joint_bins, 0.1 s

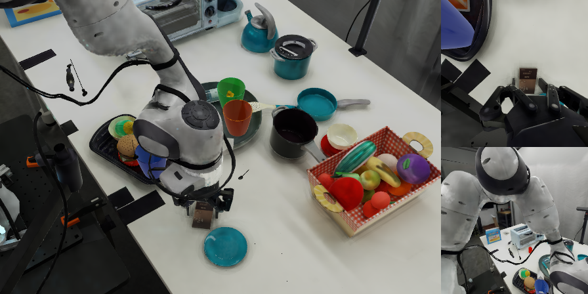R joints 0 31 -27 -135 40 158 72, 410 -256 13, -1 1 -100, 73 -68 -1, 64. Camera 102 -756 982, 37 51 -78, 81 -58 0

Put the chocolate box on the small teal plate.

128 128 128 128 128 128 128 185
